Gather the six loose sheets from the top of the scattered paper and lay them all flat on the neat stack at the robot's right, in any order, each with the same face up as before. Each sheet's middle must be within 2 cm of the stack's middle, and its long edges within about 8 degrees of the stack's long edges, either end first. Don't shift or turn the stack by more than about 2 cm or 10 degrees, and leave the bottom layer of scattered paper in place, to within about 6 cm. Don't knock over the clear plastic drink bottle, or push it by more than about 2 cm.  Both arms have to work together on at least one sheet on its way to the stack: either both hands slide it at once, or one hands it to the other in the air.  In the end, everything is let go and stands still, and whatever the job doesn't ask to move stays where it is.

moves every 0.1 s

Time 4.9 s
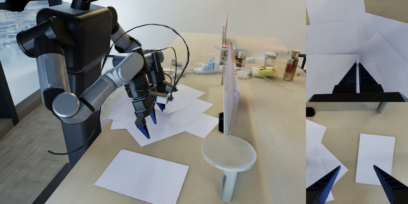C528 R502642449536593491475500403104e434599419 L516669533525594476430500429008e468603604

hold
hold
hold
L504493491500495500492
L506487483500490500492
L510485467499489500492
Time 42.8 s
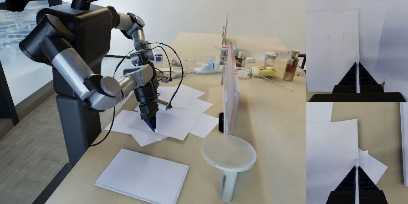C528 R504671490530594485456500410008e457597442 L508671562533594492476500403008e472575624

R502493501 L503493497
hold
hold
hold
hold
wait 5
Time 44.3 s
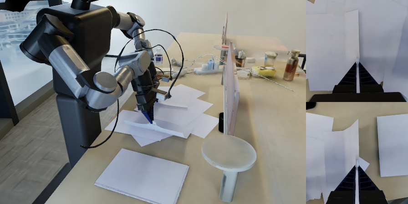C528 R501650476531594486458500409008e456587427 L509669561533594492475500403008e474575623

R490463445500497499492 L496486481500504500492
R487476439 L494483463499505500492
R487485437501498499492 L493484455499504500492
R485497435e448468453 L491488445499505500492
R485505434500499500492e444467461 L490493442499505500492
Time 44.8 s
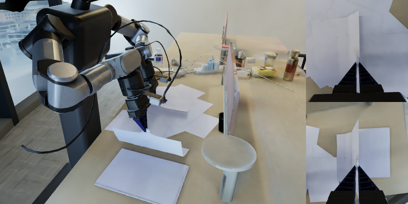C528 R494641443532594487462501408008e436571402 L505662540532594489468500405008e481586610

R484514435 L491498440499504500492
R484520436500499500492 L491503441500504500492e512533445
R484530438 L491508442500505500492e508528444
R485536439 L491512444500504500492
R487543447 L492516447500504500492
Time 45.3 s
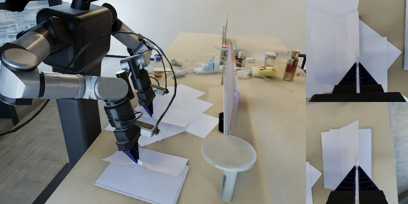C528 R488654412533594488464501407008e415561393 L500665510531594486461499408008e486600583

R488547452e484515502 L492519449500504500492
R490540469e491520503 L495517463501504500492
R494531481 L496514475501504500492
R498521490 L498511485
R497516493 L498508489
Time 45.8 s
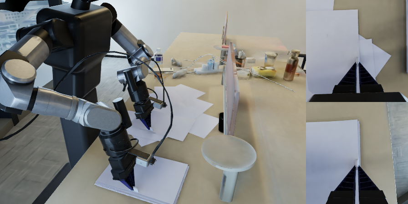C528 R484670400532594487463500407008e411567394 L498673495530594485456500410008e485603568

R499509497500500500516 L499504494500500500516
R499505500500500500516 L499502497499500500516
R499503501500500500512 L500501499499500500512
R499502501 Le504497500
R499502501 Le504497499
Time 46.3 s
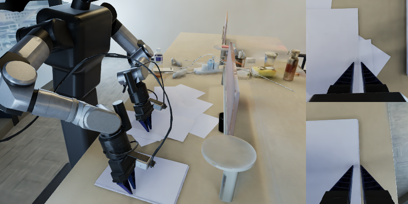C528 R484671399532594487462500407023e411568395 L498673494530594485457500410023e485603567

R499502501
R499502501
hold
hold
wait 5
R502489510 L499489508500499500500
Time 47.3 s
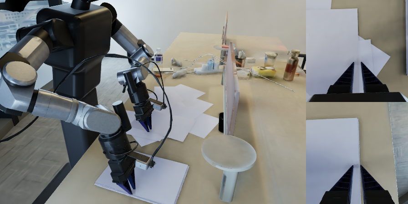C528 R484672399532594487463500407023e411569395 L498673494530594485456499410023e486603567

R504479520 L498478515500497500500
R511473537500500500500 L496475530500497500500
R513474550 L493477543500497500500
R516480565501500499500 L492485554
R516485568 L490492558500498500500e496484557
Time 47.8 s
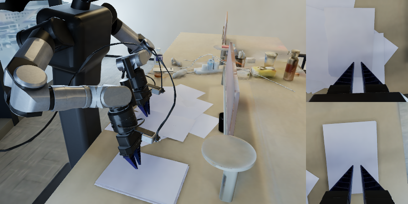C528 R488662419531594486459500409023e417572396 L496663512531594487461500408023e487599583

R515491572500499499500e535543525 L490500557500497500515e491482556
R516494571500500499500e539544534 L491505551500497500515
R515498572 L492508538500497501508
R516500569500500500500 L494509527500497501500
R515504567 L497505513
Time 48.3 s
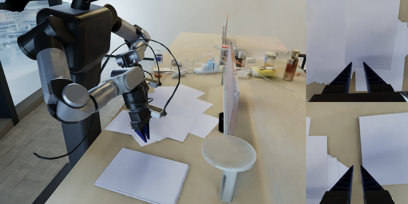C528 R497660460531594486458501409023e440593417 L493665535532594489467500406038e481591606

R515506567500501500500 L498502504
R513509561
R511510555
R508509539499501500500
R506507527499502500500e518495524
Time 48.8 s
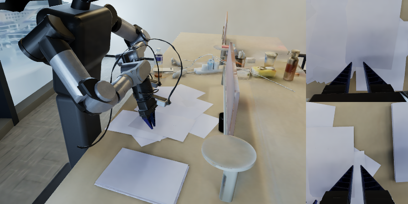C528 R503665488531594486456501410023e453599440 L493665536532594489467500406038e481591607

R504504511e513492510
R502500502
R500500499
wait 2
R501511501
R503523503
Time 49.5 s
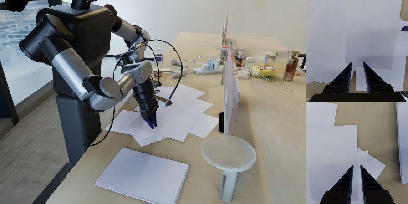C528 R504668491531594486456501410023e456598442 L492665536532594489467500406038e481591606

R501523503
R500516501
R500510501e505496501
R500508501e506494500
R501503498499500500476
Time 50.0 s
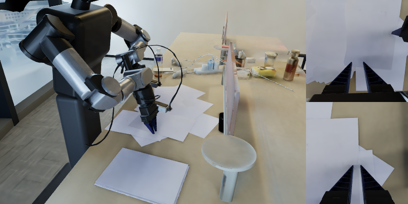C528 R504674492531594486456501410017e457598444 L492665536532594489467500406038e481591606

R500502498499500500476
R499502498500500500489
R499501499500500500492
R499501499500500501492
R499501499500500501492
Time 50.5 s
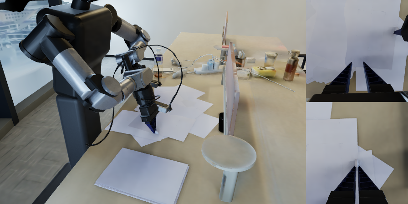C528 R504675492531594486456501410008e457598444 L492665536532594489467500406038e481591606

R499489498
R498477496
R502481498
R502493501
hold
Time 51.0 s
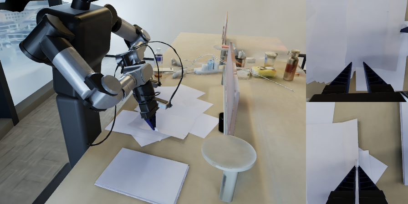C528 R504669491531594485456500410008e458596442 L492666536532594489467500406038e481591606

hold
hold
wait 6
R499483493
R497467487500499500492
R496454472500498499492
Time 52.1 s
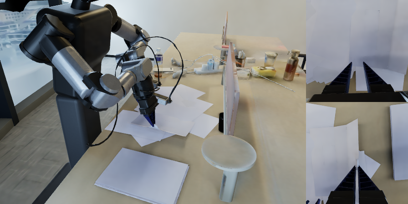C528 R502660486530594486457500410008e458592436 L492666536532594489467500406038e481591606

R493449462
R492455450500498499492e492464448
R490463445500497499492e483459443
R489475436
R487484436500498498492
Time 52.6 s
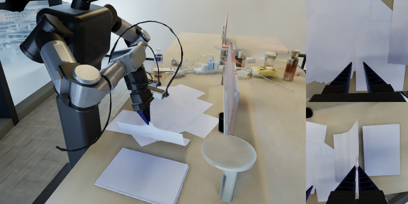C528 R497641458531594486460500408008e448576411 L492666536532594489467500406038e481591606

R485496434
R485504434500498500492
R484514434
R485519433500500500492
R485529436
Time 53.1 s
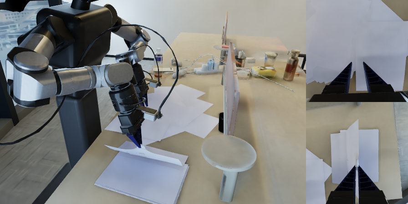C528 R490646424533594488464501407008e421563395 L492666536532594489467500406038e481591606

R485535437
R486542445
R488546451
R490539468e492519503
R493531480e495519504
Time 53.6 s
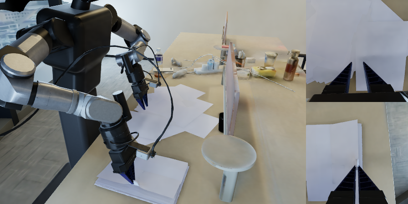C528 R485665403532594487463500407008e412563394 L492666536532594489467500406038e481591606

R498521489
R498516491
R498509496500500501516
R498504499500499501516
R500501499500499500512
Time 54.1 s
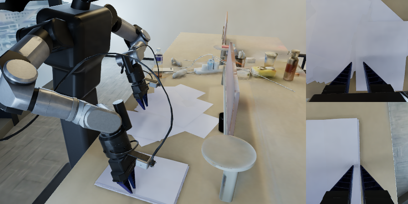C528 R484671400532594488463501407022e412567395 L492666536532594489467500406038e481591606

hold
hold
hold
hold
hold
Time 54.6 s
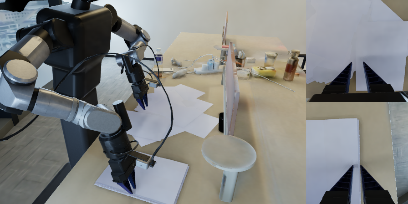C528 R484671399532594488463501407023e411567394 L492666536532594489467500406038e481591606

hold
hold
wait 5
R499490510
R498479520
R498475539
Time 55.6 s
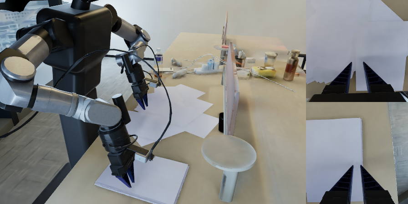C528 R483666405531594487462500407023e412566394 L492666536532594489467500406038e481591606

R498476552
R497482565
R497486570500497499500
R496492573501497499515
R496496573501498499515e525550525
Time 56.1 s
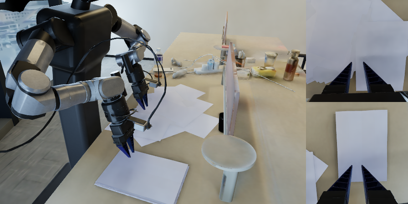C528 R481660437532594487463500407033e419578400 L492666536532594489467500406038e481591606

R495499572500498500508e528554534
R495501573
R495504571
R495507570501498499500
R495510563
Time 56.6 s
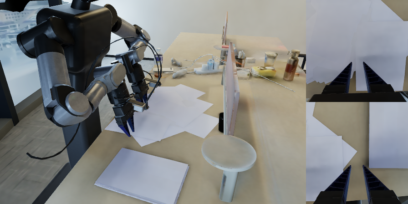C528 R478662471533594488465501406038e434600420 L492666536532594489467500406038e481591606

R495511557
R496509542499499500500e523508534
R498507529e520500522
R501503512
R501501504
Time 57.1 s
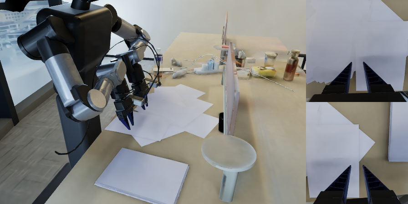C528 R476666490532594488466500406038e443605436 L492666536532594489467500406038e481591606

hold
hold
R502499500
R502499500
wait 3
R507506497 L508507497
R514513495 L515513494
R518516491 L520516493500501499500
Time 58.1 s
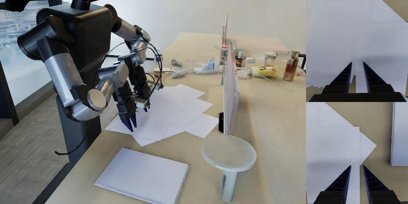C528 R480669489533594489466501406038e444605435 L496669534532594488466500406038e481592605

R518516491500501501500e508491494 L520516493
R512514492e509491495 L515513496
R508511493 L510510497
R503509497 L505508498
R501507498 L502506499
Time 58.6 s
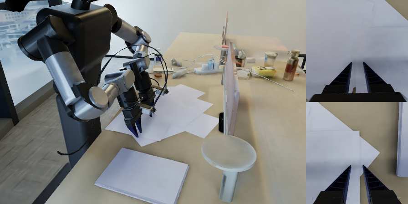C528 R486675487533594489465501406038e446602433 L502675532532594488466500406038e482593603

R499504499499501500462 L501503499500501500462
R499503499499501500462 L500501500500501501462
R497502497499501501476 L500501502501500500477
R497500501501500501492 L499501498499500500492
R497500501501499501492 L498501498499500501492
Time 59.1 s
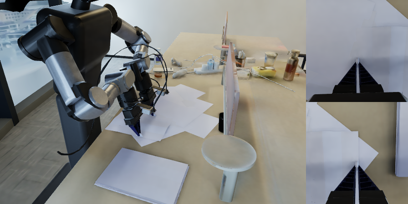C528 R486674486533594488465500406008e446602433 L502675532532594489466500406008e482593603

R497500501501499501492 L498501498500501501492
R498498501 L498498499
R498496501 L498496499
R499497500e507494499 L499496499
Re507494499 L501498499
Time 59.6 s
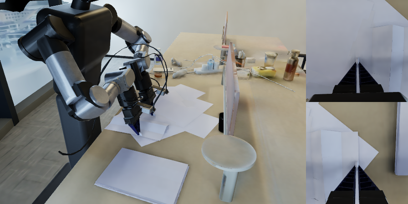C528 R485673487532594489465501406008e447601433 L502674532531594488465500406008e482593603

hold
hold
hold
hold
hold
hold
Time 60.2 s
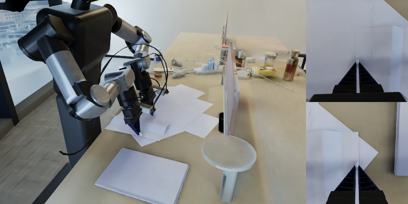C528 R485673487532594489465501406008e447601433 L502674532532594488465500406008e482593603

hold
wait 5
R506501492 L507500493
R513502485 L514500486
R524501474499502499492 L525499476
R529500468 L531500470
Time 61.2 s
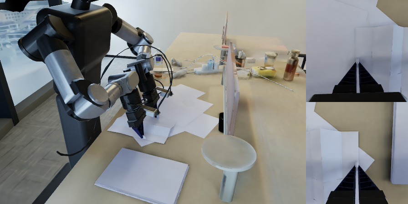C528 R491674480532594489465501406008e448598428 L508674525531594488464500407008e486594595

R534500462 L537500464499500499492
R536500460 L539500462
R536499460499502500492 L538499463500500499492
R534499461 L537499465e508503460
R516492468 L518493471e503503469
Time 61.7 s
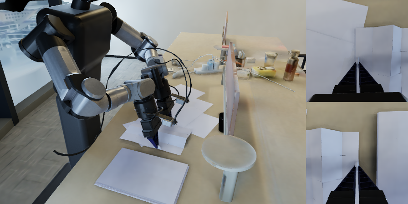C528 R507673461532594488464500407008e448590420 L525673506532594487463500407008e492595577

R499486472 L500487477
R493484483e487495485 L494484482
R495483487e489496489 L496483486
R496486492 L497486490500500500532
R497489493 L497488492500500500532
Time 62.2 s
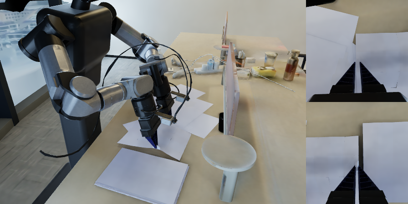C528 R505666453532594488463500407008e444586413 L524666498532594488463500407025e494593571

R498479495 L499476499500500500524
R499467495 L502462504499500500506
R500453489 L504464518499500499521
R497446482 L501472530499499498520
R496451467 L498477544499498498511
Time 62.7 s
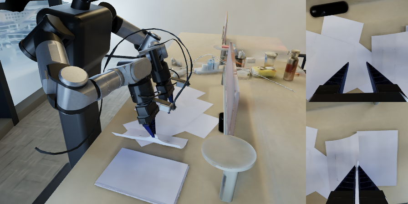C528 R503646446531594488463500407008e441576406 L524651508533593488464500407059e496587580

R493460457 L497477551499499498500
R490481447 L498479555499499498500
R488497443 L497479555499499498500
R486515443e458491485 L497481550499499497500
R487524445e463497491 L498483545498499497500
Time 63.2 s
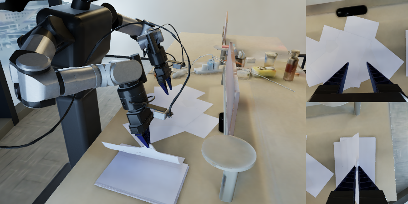C528 R498642419532594488465500406008e424564395 L524640536538592487466500406060e490578606

R487535450 L497488533
R488540452 L499491524499499498500
R489546459 L499495511
R490547464 L499499503
R493539478
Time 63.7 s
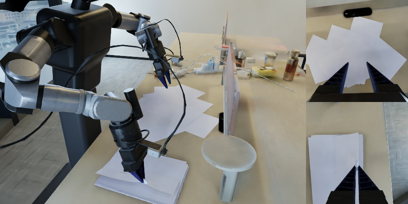C528 R493663399532594488464500407008e415568395 L523637544540591486467500406060e485571616

R494529485
R497519492
R497514494
R499508497500501500516
R499504499500501500516e498507502
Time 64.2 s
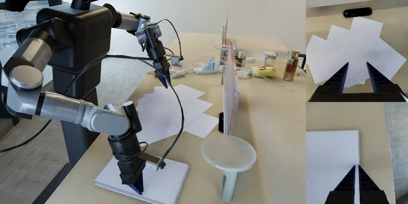C528 R492670396532594488463500407017e415572396 L523637544540591486467500406060e485571616

R500502500500500500512
hold
hold
hold
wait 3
R501486500500500499536
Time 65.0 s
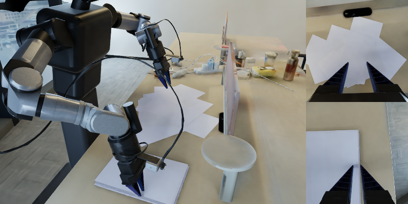C528 R492671396532594488463501407023e415573397 L523637544540591486467500406060e485571616

R502471502499500499536
R508456509499500499522
R513448518
R518447522500499498500
R520450524499499497500
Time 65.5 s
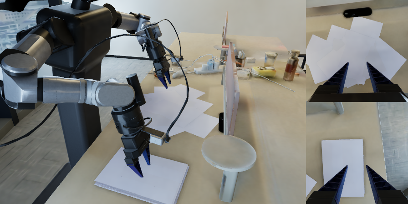C528 R497647403533593487462500407059e416564394 L523637544540591486467500406060e485571616

R516462519
R511471512e506498500
R504485505e502501500
R503495504
R500500502
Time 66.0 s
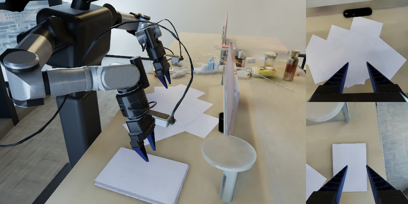C528 R500638407535593486463500407059e419562394 L523637544540591486467500406060e485571616

hold
hold
hold
hold
hold
